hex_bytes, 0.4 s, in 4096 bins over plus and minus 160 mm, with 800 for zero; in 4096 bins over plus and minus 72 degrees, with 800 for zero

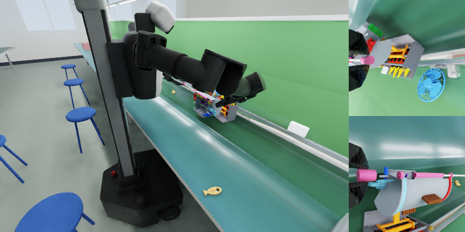R 270 451 873, -31 70 65, 90 0 43, 19. L 70 446 1275, 85 36 -38, 45 -87 19, 15. Camera 647, 0 51 86, 100 0 0

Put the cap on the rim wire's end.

800800800800800800EDC72C8088D1800800800E01
